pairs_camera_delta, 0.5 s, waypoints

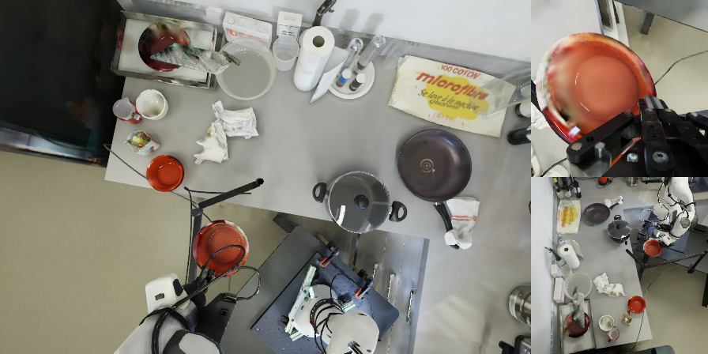R -150 265 668, 17 -10 98, -36 92 16, 3. Camera 1090, 0 -4 -100

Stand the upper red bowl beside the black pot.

position x=+185 y=-90 z=+51 rotation rx=+0.8 ry=-2.3 rz=+9.1 grip=-3
